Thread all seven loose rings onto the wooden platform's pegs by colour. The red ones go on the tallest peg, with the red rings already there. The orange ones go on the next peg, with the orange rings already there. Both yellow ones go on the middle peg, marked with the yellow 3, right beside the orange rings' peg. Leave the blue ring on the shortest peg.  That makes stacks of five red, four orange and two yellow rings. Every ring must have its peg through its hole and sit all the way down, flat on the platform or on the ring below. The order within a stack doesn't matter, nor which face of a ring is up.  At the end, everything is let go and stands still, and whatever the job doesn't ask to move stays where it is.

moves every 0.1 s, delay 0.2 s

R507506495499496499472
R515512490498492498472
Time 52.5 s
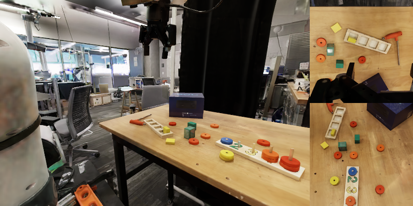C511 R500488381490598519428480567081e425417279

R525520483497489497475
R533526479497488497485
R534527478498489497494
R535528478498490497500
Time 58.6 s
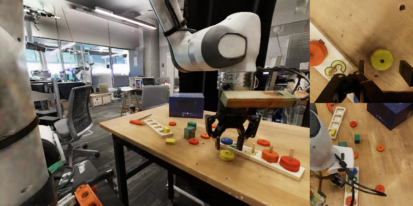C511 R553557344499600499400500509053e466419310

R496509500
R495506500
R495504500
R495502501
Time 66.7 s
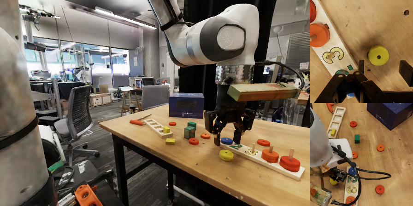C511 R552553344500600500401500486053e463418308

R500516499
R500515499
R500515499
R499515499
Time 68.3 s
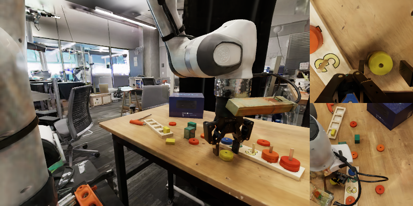C511 R551560344500600500401500486053e467420311

hold
hold
hold
R500499500500500500460
R500499500500500500460
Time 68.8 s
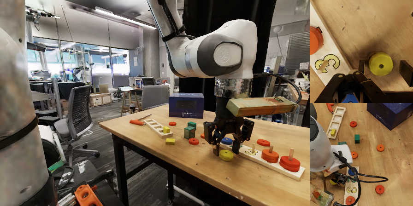C511 R552560344500600500401500486053e467420311

R500499500500500500460
R500499500500500500460
R500499500500500500464
R500499500500500500464
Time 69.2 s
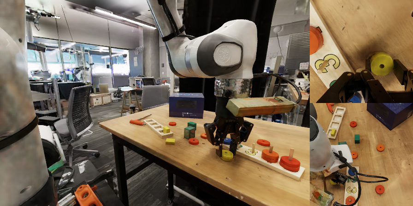C511 R552560344500600500401500486035e467420311

R500499500500500500464
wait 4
R498494499
R496488498
R501477499
R505468500
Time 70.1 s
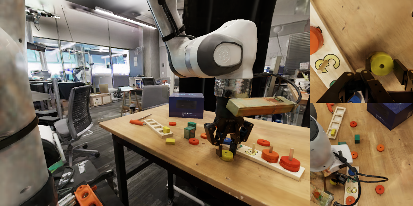C511 R552560344501600500401501486035e466419310

R511463499499493501490
R516462498499487501490
R523470497498482501490
R528478496498479502490
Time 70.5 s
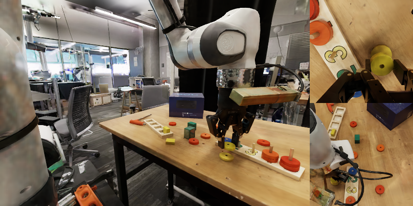C511 R555551346501600502402502481035e464418308

R532488496497478502490
R534497497497479502490
R528503498497484502490
R525509500497487502490
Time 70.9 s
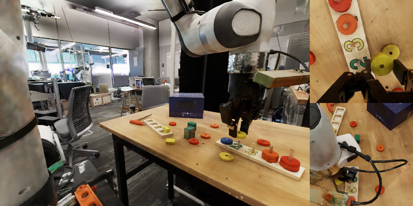C511 R563544345502600502408503460035e465419308

R521510501498488503490
R519509502498489503490
R517508502499491503490
R515506502499493503490
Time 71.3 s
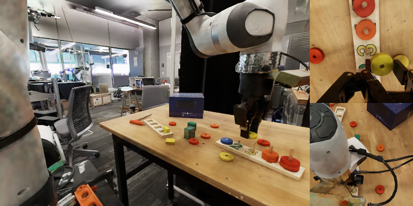C511 R569546345502600501414502448035e469421311

R510505502499495503490
R508506502499497502490
R506508502499498502490
R506510502
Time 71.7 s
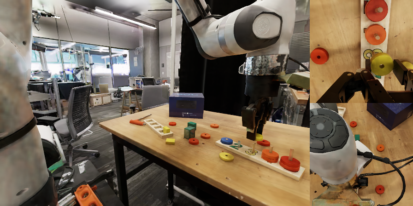C511 R572547345502600501418502443035e472422313

R506509502
R506507502
R505505502
R504504502
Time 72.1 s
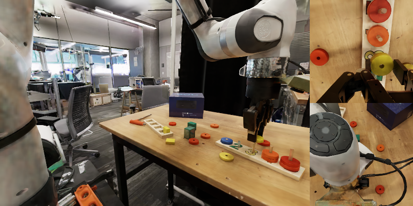C511 R573549345501600500418501442035e474423313

R504503502
R503503501
R502502501
hold
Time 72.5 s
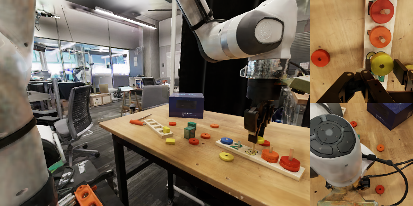C511 R574549345501600500418501442035e475424314

hold
hold
R498499499
hold
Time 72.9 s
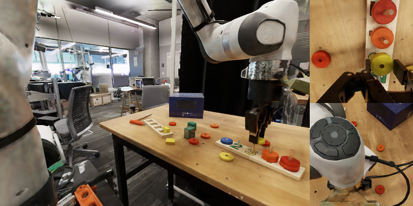C511 R574550346500600500418500442035e476424315

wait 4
R498500500
R497502501
R496503501
R495504502
R496504501
R497503501
R498503500
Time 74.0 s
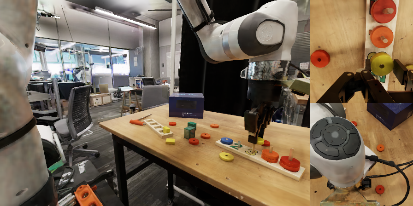C511 R573550346499600500418499442035e476424315

R498502500
R499502500
R499502500
hold
hold
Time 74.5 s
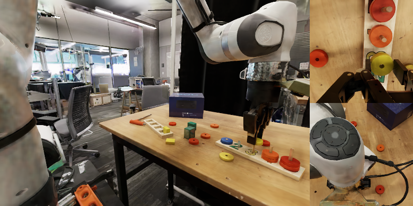C511 R573551346499600500418499442035e476424315

hold
hold
R500500502
R500501502
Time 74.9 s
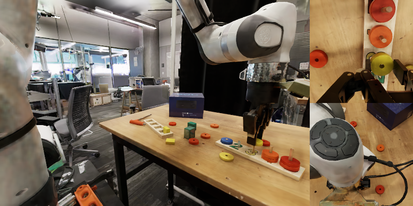C511 R573551346500600500418500442035e476424315

R500502502
R500503501
R500504501
R501504501
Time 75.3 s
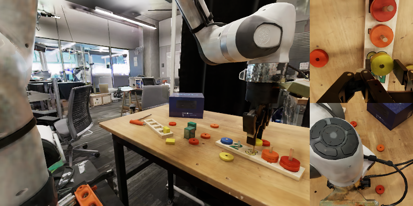C511 R573551346500600500418500442035e476424315

R501504501
R501503500
R502503500
R502503500
R502503500
R502503500
R502503500
R502502500
